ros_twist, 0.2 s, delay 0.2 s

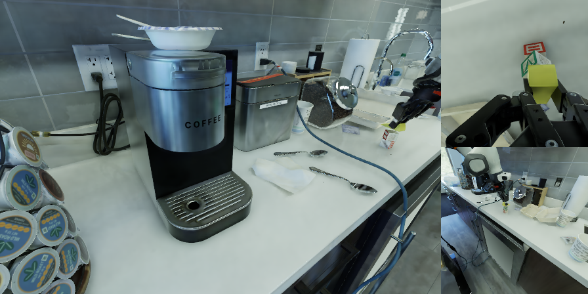R 576 -256 90, 32 -8 -94, 24 97 -1, 29. Camera 347 617 367, 73 -48 -49, -55 -84 1

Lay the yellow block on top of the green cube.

twist: {linear: {x: 0.002, y: -0.001, z: -0.012}, angular: {x: 0.00, y: 0.00, z: 0.00}}
gripper: {position: 0.000}
